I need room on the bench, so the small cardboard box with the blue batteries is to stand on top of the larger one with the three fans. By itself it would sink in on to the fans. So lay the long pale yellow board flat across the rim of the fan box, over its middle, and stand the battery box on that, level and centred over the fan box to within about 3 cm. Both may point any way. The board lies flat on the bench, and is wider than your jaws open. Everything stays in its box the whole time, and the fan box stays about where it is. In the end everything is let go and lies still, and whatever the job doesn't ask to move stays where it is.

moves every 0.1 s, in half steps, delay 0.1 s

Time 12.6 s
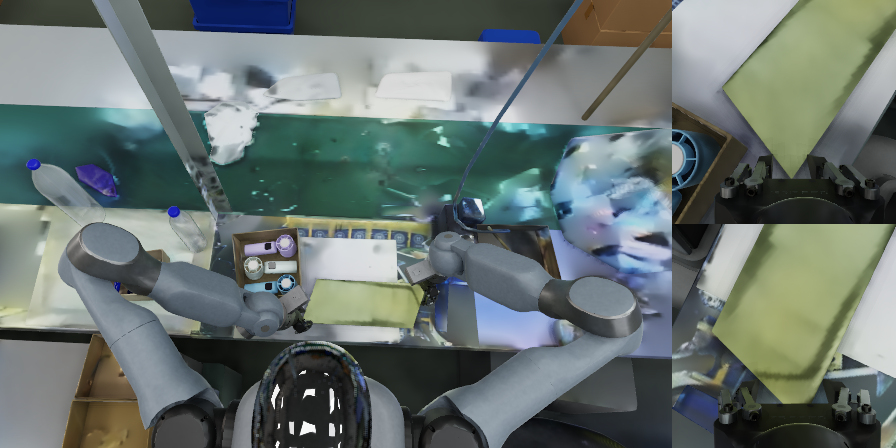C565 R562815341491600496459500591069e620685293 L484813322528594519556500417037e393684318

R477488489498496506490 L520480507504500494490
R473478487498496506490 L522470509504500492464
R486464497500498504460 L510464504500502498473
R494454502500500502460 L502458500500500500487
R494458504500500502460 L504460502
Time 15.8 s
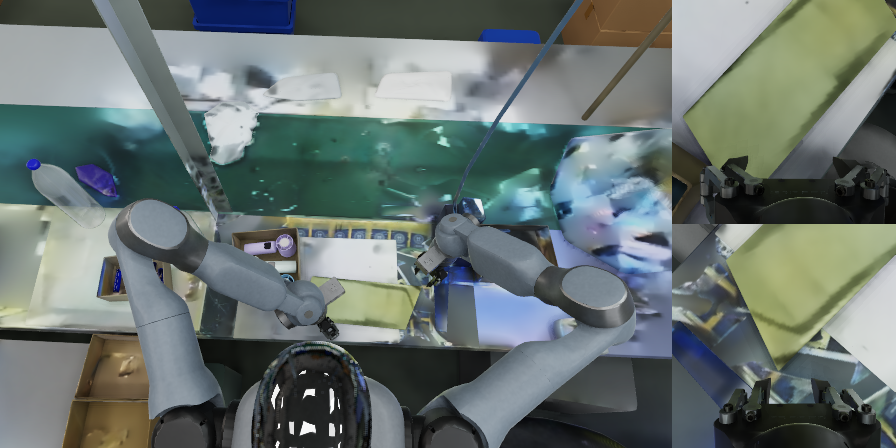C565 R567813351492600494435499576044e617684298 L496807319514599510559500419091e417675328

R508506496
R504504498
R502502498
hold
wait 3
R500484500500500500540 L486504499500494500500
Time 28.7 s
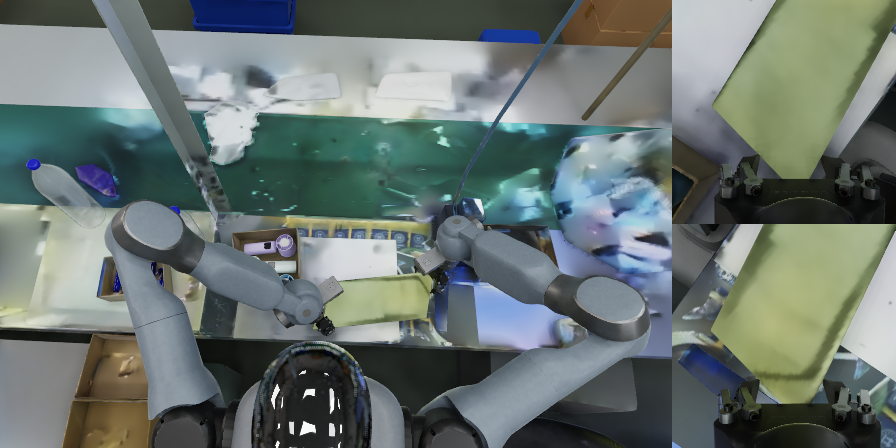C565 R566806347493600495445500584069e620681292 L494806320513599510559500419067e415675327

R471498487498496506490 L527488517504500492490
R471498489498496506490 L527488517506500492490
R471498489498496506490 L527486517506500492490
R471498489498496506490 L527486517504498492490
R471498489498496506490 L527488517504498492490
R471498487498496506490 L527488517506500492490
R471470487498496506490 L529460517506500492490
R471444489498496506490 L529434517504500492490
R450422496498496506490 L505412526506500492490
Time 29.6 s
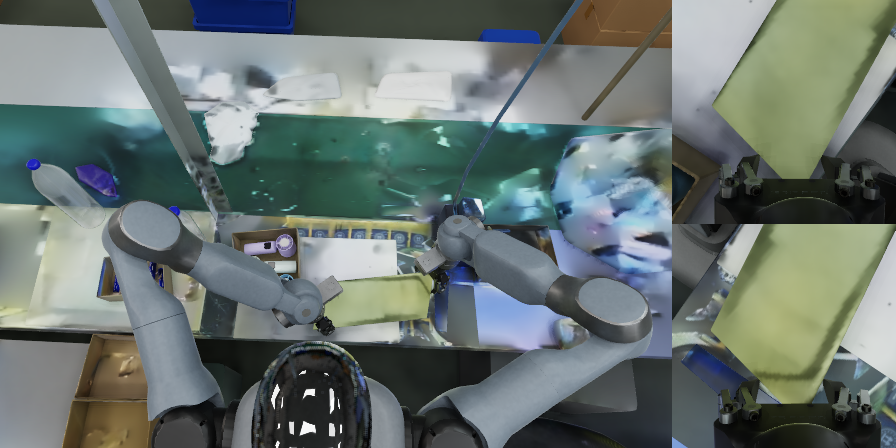C565 R566799347493600495446500584069e619679294 L493800320514599509559500419067e408671322

R428414501498496506490 L483404531506500492490e447418438
R388436513498496506490 L446430542506500492490e418432422
R361464522498498504490 L414460554506502490490
R347482525 L400478555504502490490
R347486525498496504490 L402480554504500490490e408490404
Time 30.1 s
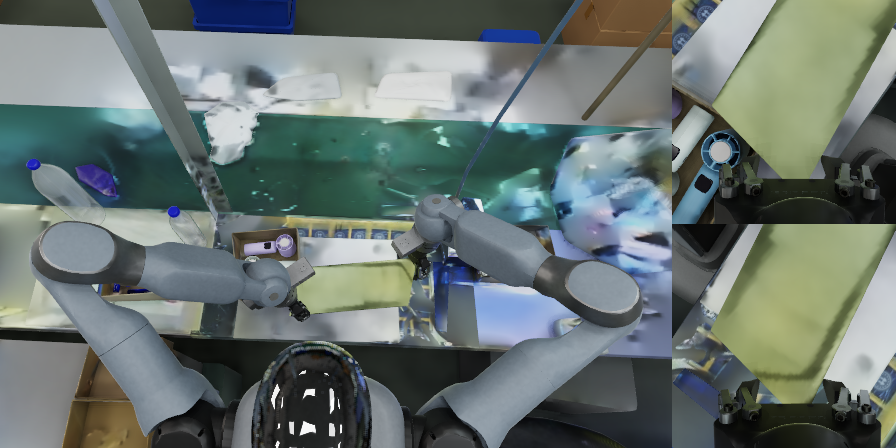C565 R545789353494600495447502585069e610674302 L473790327515598509557499418067e391662306

R347488527 L402484556504500490490e430482405
R345488529500498506490 L401484559506500492490
R347492527 L402488556506500490490
R345494523498498504490 L400488553504500490490e463494426
R341496523 L396490551502500492490e479486443
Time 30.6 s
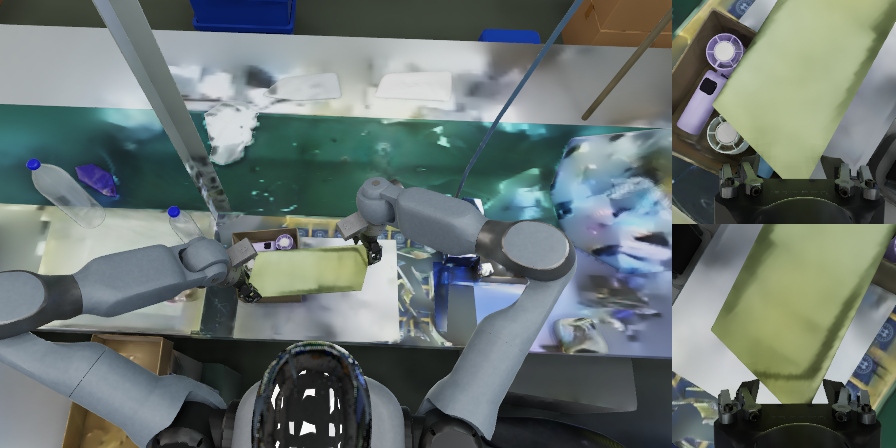C565 R514788361496600495449502586069e587675320 L441790338518598509556497417066e373662285

R347496527498498504490 L402492556504502490490
R365500522 L418496552506502490490
R377502518498498504490 L432500545506502490490
R416518504 L471512529504502492490e519480519
R448532492496498506490 L503526520504502494490e528480539
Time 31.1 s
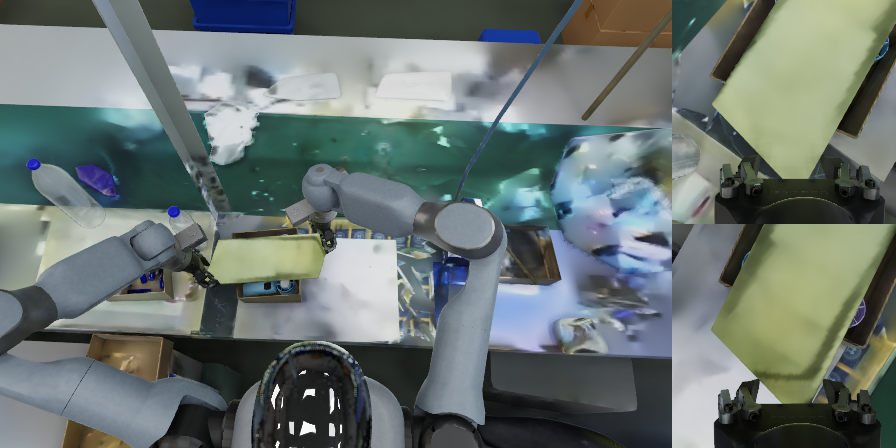C565 R490790370498600496450502587069e565679330 L416794347519598509556497417066e370662278

R471530487496498504490 L520524507502504494490
R477522487 L520518499500502494490
R488508495500498500506e500518504 L514508497500502496508
R500502500e506512502 L510502494500504498500e521478517
L510500496e521478515
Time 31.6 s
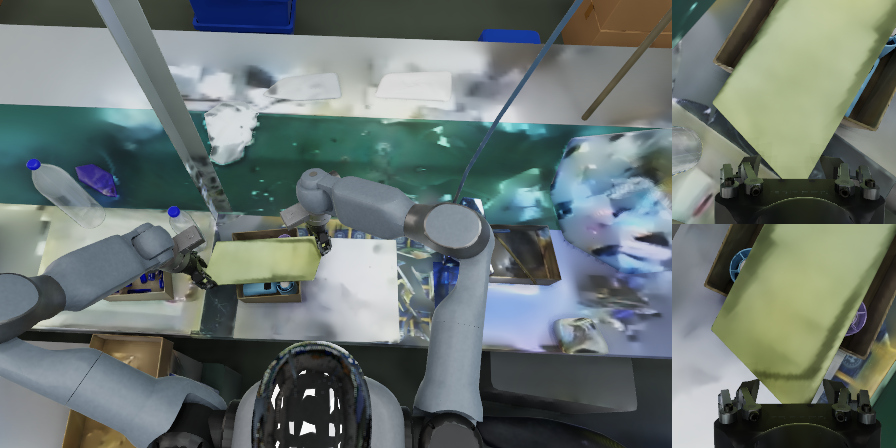C565 R489795369498600495450503587069e562684331 L415799347520598509555497416065e374660283

R494498498 L508498498
R494500498 L508500498
R494500500 L510500498
R494500500 L510498498
R494498500 L510498498
R494498500 L508498500
R494500500 L508498500
R498498498502500500526 L504498500500500498526
R500496498502500500526 L500498500500500498526
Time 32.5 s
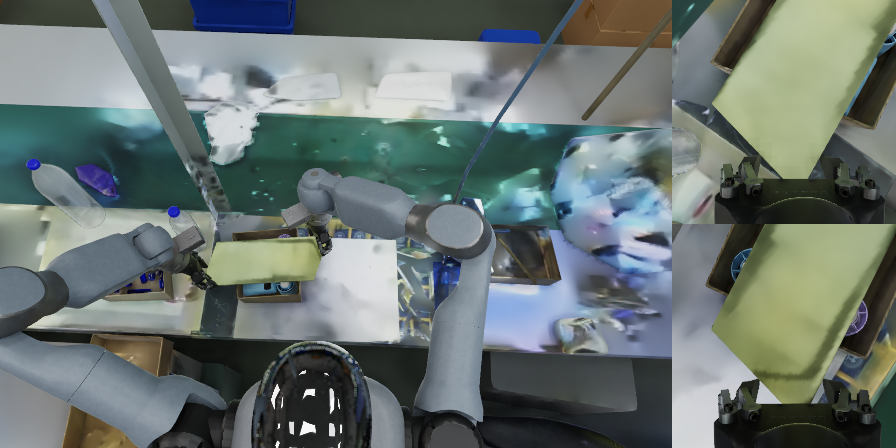C565 R489795369497600495450503586075e563683331 L416799346520598508554496416071e376656283

R510478504500500500520 L490476494500500500519
R523460513500500500505 L477456489500500500505e509462468
R535450510 L480432493500504502460e520446463
R542452500 L482420493500508506460
R553456488 L442448491500518510464
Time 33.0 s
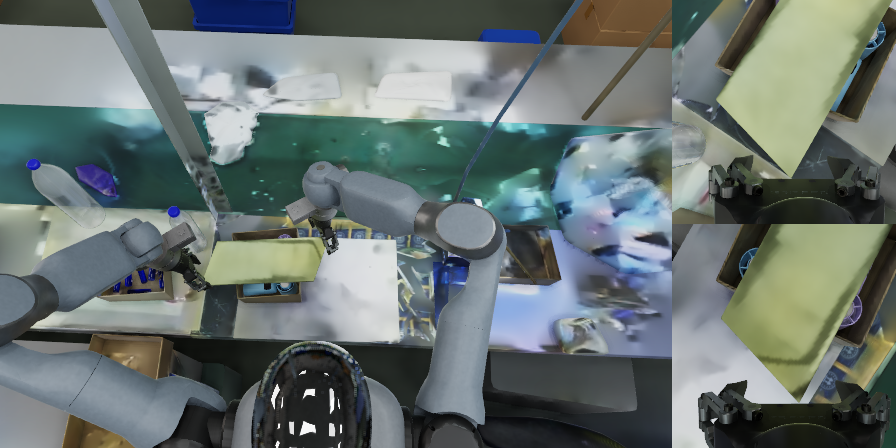C565 R494786370497600495449503586094e568679328 L413786345520598508551496414061e378650278

R559458481 L399482478499526514483
R551468482 L371508476497526516493
R539476486 L371512480499526514500
R524490491 L369518478499524514500e477518483
R512498497 L371520478499524514500e473524481
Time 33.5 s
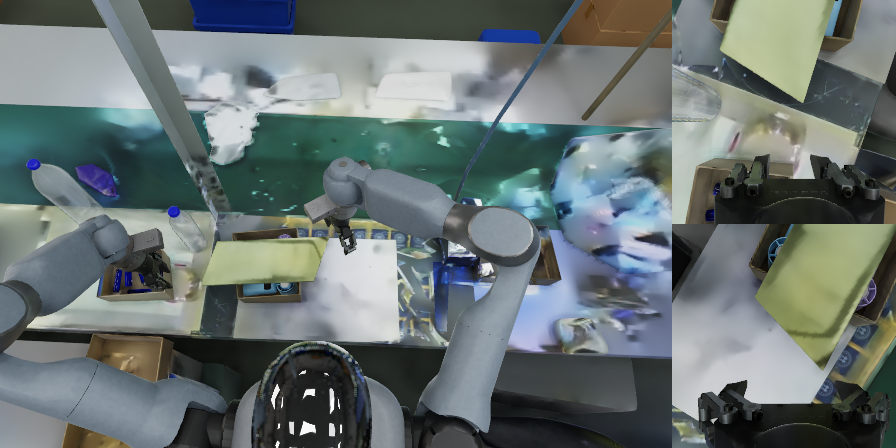C565 R504778366496600495450502586094e578673324 L384786338509600502527499404044e379646273

R506502500 L385518481499522512500
R506502502e492486498 L393514483499520512500
R506502502e492484498 L417512486500516510500
R504500504 L435512487500510508500
L466506494500504504500e490512492
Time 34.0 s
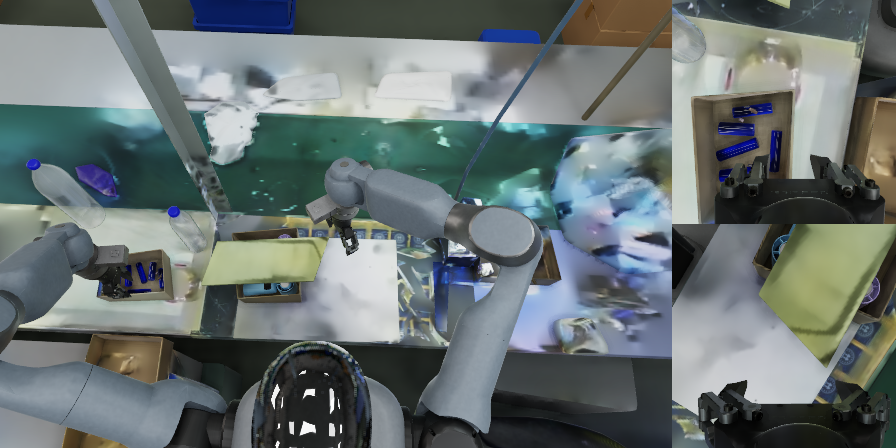C565 R505779366497600495449503586094e577671324 L362790334501600500510500400044e376650271

L486502499e492508494
hold
L496500502
L496500502
hold
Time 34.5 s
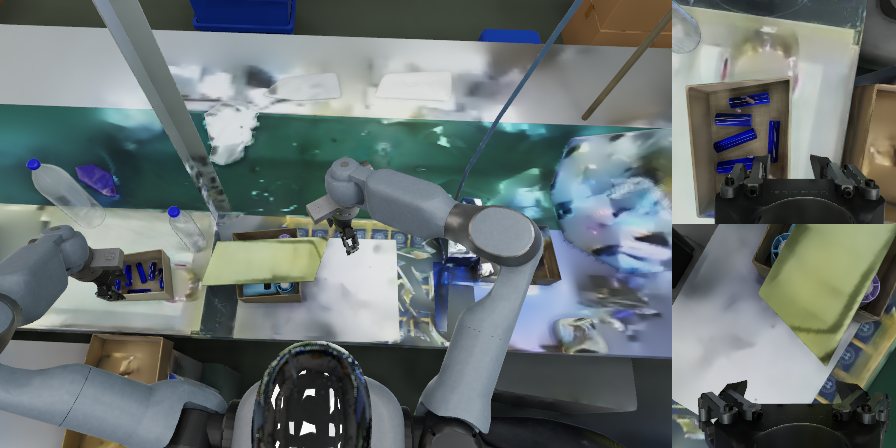C565 R505779366497600495449503586094e577671323 L360790333500600500510500400044e374652271

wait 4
L500524502
L502548504
L504570498498498500480
L504576500498498500480
L502564498498498500486
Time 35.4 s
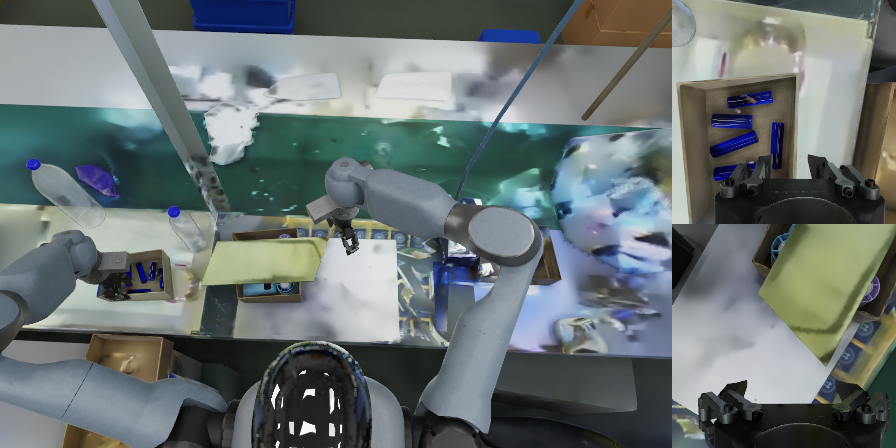C565 R505779366497600495449503586094e577671323 L360802335500600500510500401028e372657274

L500546496e482538507
L500524500500500500475e488522499
L502510498500500498475
L500502500500500500485
L498500504502500500493
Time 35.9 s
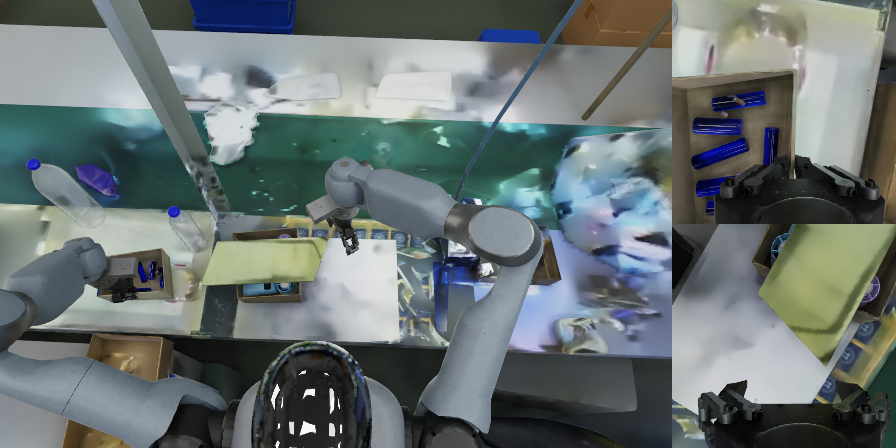C565 R505779366497600495449503586094e577671323 L361808334500600500511500401008e369663276

L498500504500500500493
L500500502500500500493
hold
hold
hold
L500480504
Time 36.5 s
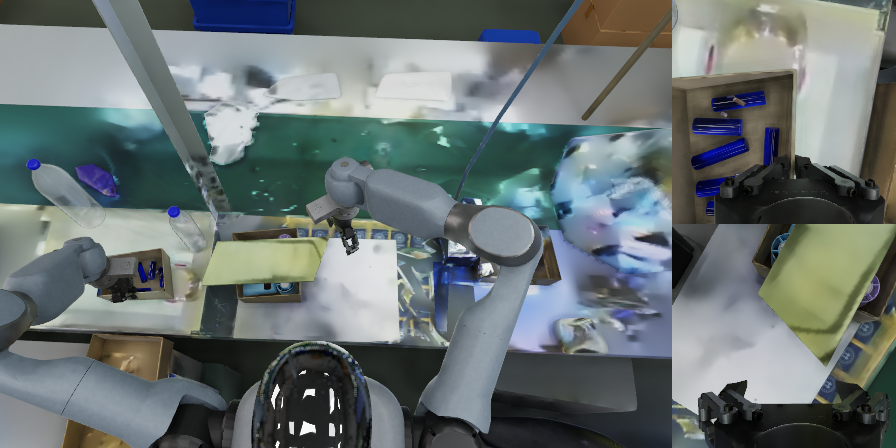C565 R505779366497600495449503586094e577671323 L361808334500600499511499401008e369662276

L500462504504498500493
L500454506
L504458504
L504476500
L502490502
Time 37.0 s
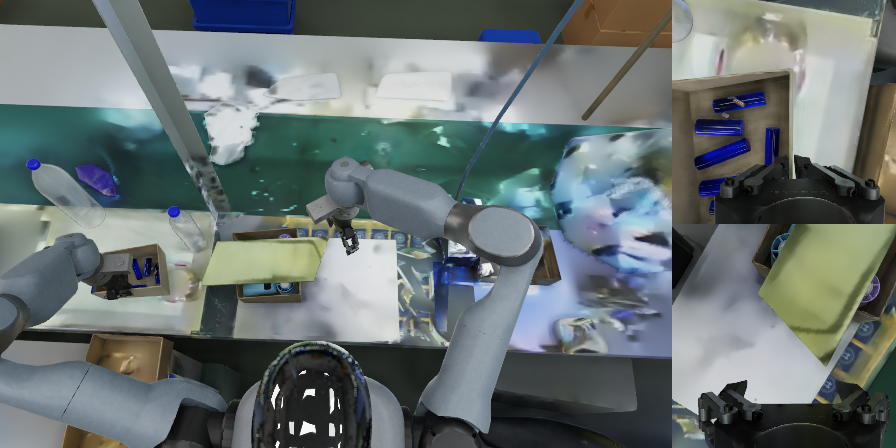C565 R505779366497600495449503586094e577671323 L360800334500600501512501401008e371658273

hold
hold
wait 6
L523488487
L547474472
L578458458
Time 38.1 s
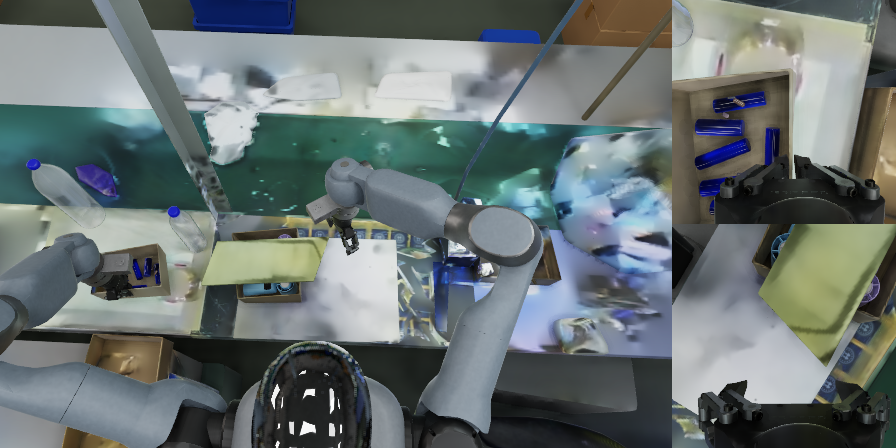C565 R505779366497600495449503586094e577671323 L366796331499600501512501401008e373652268

L594450446500502496493
L607446439e527446441
L609446437
L620448447
L622450454500504496493
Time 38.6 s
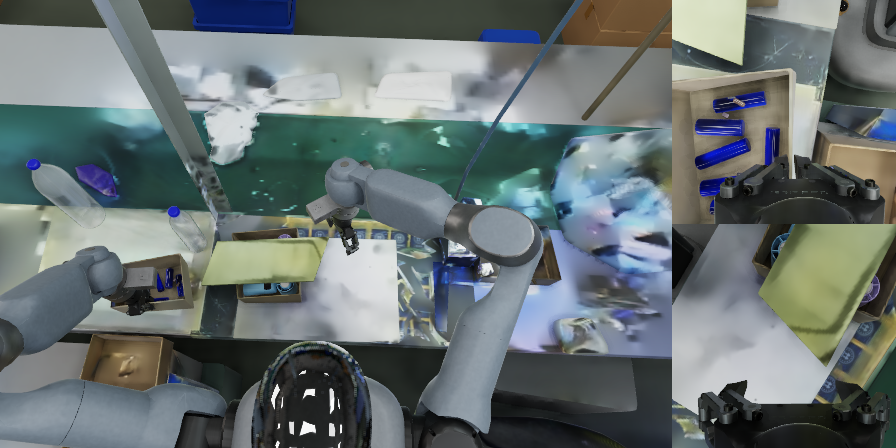C565 R505779366497600495449503586094e577671323 L389783318501600501512501401008e379642260

L629460478500504496493
L630468496e498502504
L629482520498504496493e492516544
L628492538498504496493
L615502561
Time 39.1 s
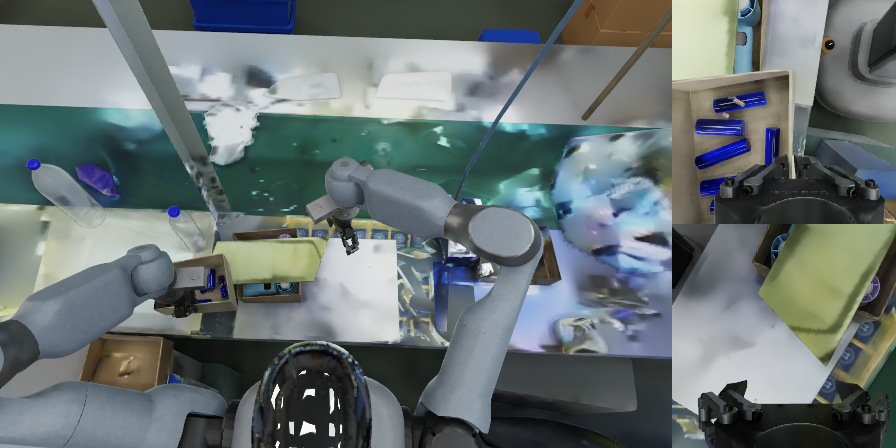C565 R505779366497600495449503586094e577671323 L421776320504600500512500401008e385638265

L609508573500504498493
L604514579e574492625
L604516583e595486620
L589520576
L577524565502502498493
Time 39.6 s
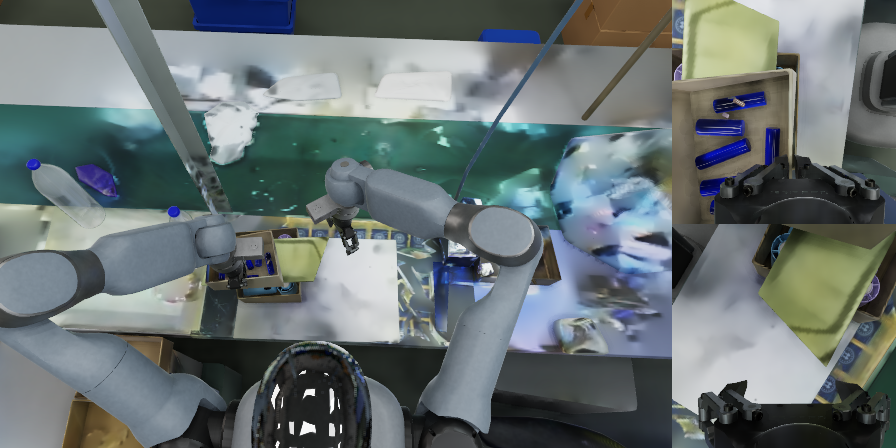C565 R505779366497600495449503586094e577671323 L448779338505600500510499400008e398639291

L542534538e561504557
L511544516e554498540
L492538502
L496526500
L500512502e520496509
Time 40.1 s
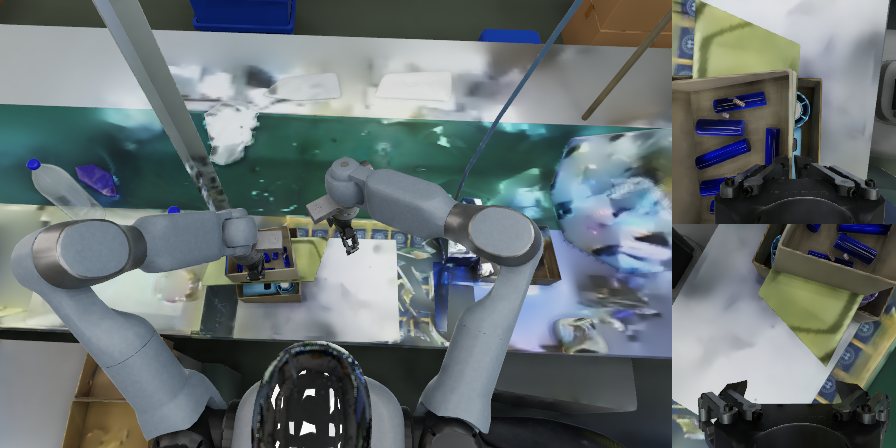C565 R505779366497600495449503586094e577671323 L454787343506600500509500400008e409640302

L500504502e520492505
hold
hold
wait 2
L500504502
L500508502
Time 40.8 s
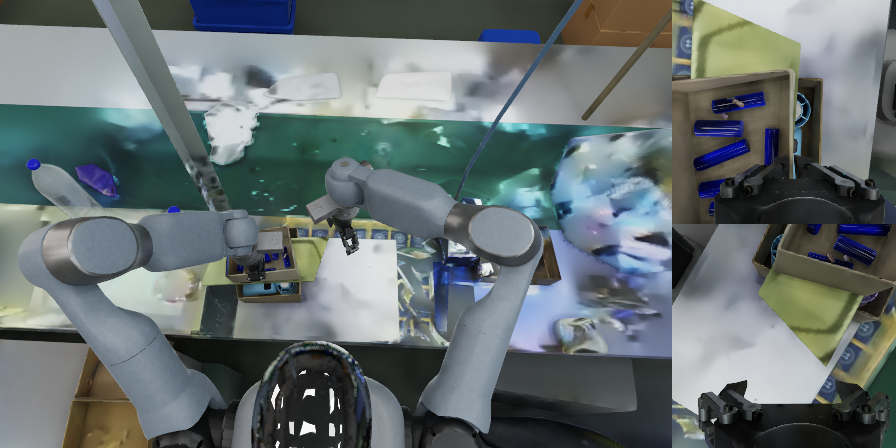C565 R505779366497600495449503586094e577671323 L454787343505600500509500400008e411639303

L500512500e524496509
L500500500
L500500500
hold
hold
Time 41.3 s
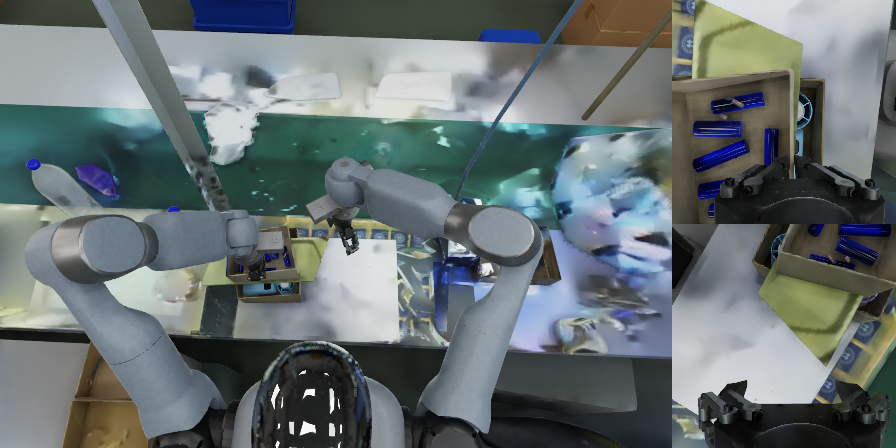C565 R505779366497600495449503586094e577671323 L454788343506600500509500400008e414638304

hold
L500502500500500500529
L500500500500500500529
L500476498500500500524
L500454496500500500507
L496428494500500500535e505454444
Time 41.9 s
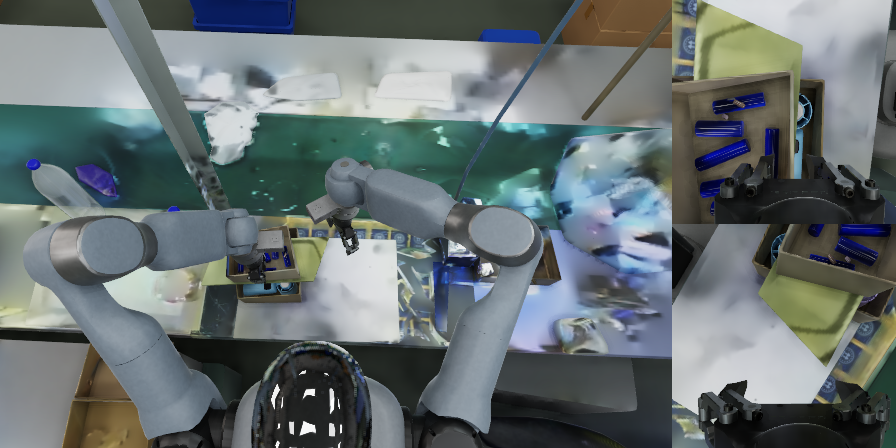C565 R505779366497600495449503586094e577671323 L454783344506600501509500400035e413636300

L493416488500500500534e503448430
L479426473502500500524
L468444453500500500507
L472464449
L480472463e502474448
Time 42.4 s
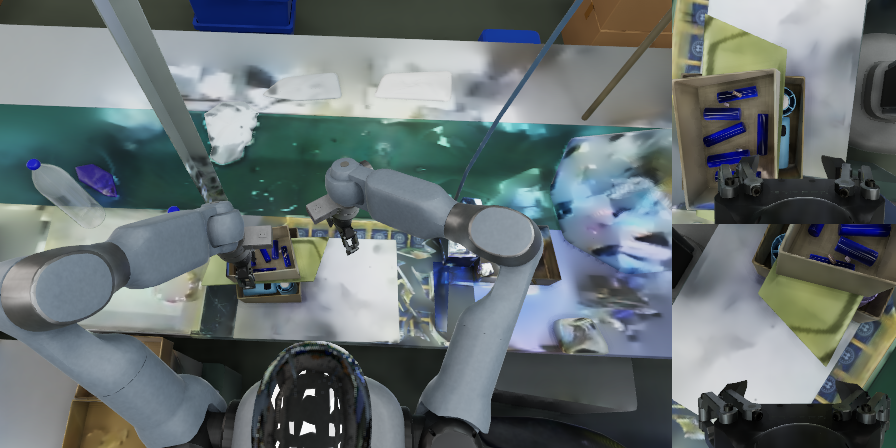C565 R505779366497600495449503586094e577671323 L449767337506600501509500400069e412627285

L489486478e509484472
L494496490
L498502494
L498502496
hold
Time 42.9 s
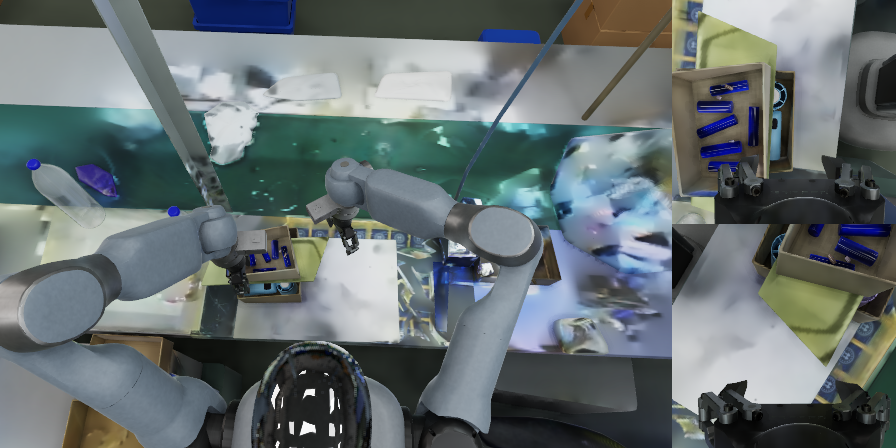C565 R505779366497600495449503586094e577671323 L448765335506600501509500400069e412624280

hold
hold
hold
hold
hold
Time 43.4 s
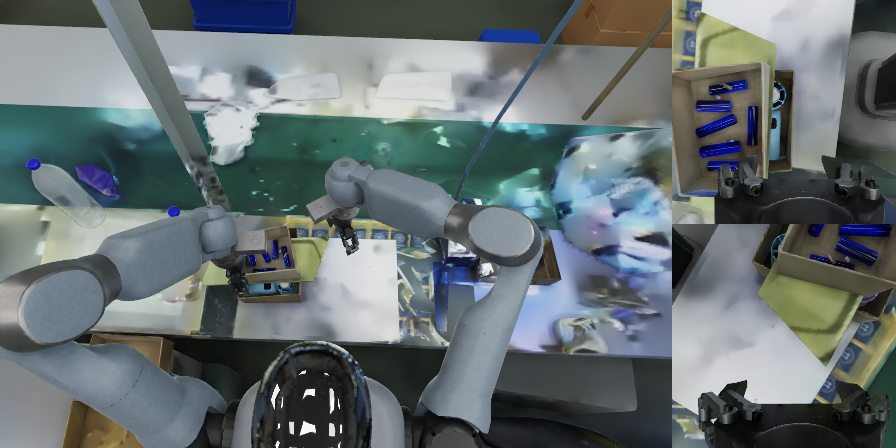C565 R505779366497600495449503586094e577671323 L448765334506600501509500400069e412624280

hold
hold
hold
hold
hold
